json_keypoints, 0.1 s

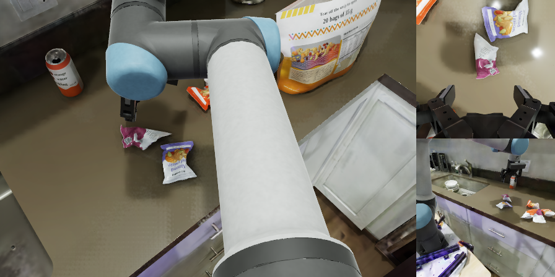R 601 -80 166, 12 17 -98, -81 58 0, 85. Camera 137 1 746, 46 -24 -85, -48 -88 -1
{"arm": {"points": [587.2, -100.0, 283.1, 643.9, -110.2, 165.5, 558.5, -49.5, 165.7]}}

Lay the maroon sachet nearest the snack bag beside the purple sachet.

{"done": true}
